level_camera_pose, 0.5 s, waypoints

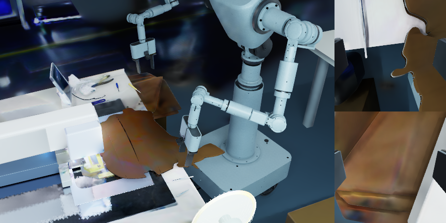R -130 1277 2197, 9 99 -11, -82 1 -57, 88. L 81 1274 1405, -14 99 -4, -25 0 97, 88. Base. Head 0 46. Camera 1367, 0 59 81, 100 0 0
R467819799509599489418501443088 L520818601486599496475500597088 B500500500 E500500

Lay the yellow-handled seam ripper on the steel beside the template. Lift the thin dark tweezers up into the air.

R468819799509599489418501443087 L520818601486599496475500597087 B524496510
